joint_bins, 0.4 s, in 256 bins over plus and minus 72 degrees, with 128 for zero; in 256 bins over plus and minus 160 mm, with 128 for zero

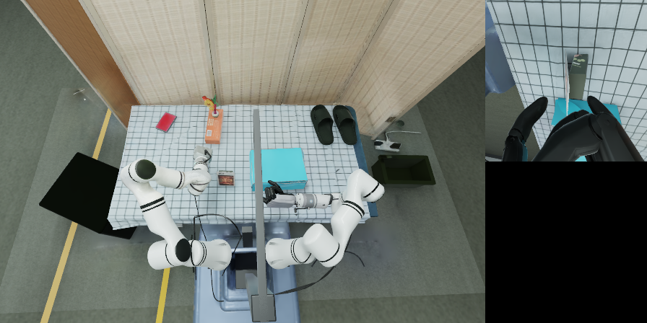R joints 49 -71 -15 -93 -132 94 -87, 262 -79 305, 68 55 -48, -49 83 26, 52, tips -25 88 125, -39 129 143, -34 81 86, -46 80 70, -60 81 55. L joints -85 -58 -17 -120 144 -64 -104, 397 179 202, -19 -33 -93, 98 -4 -18, 44, tips 31 90 121, 53 126 140, 45 79 82, 56 80 66, 68 77 50. Camera -34 23 1276, 38 -1 -92, -3 -100 0

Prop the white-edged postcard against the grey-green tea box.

128 128 128 128 128 128 128 148 128 128 128 128 128 128 128 128 128 128 128 128 128 128 128 133 141 128 125 127 138 133 152 129 126 130 128 132 129 128 128 128 128 128 128 128 128 128
